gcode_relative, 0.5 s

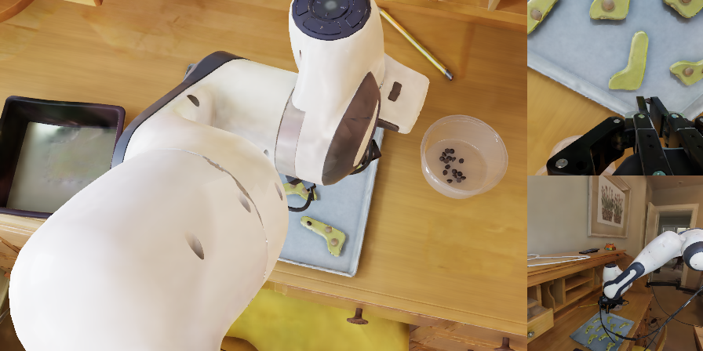R 697 -109 53, 10 -19 -98, 90 44 1, 6. Camera 323 -14 843, 36 3 -93, 8 -100 0

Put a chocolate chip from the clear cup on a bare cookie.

G91 G1 X-0.7 Y4.1 Z-19.7 A0.0 B0.2 C0.0 S0.0
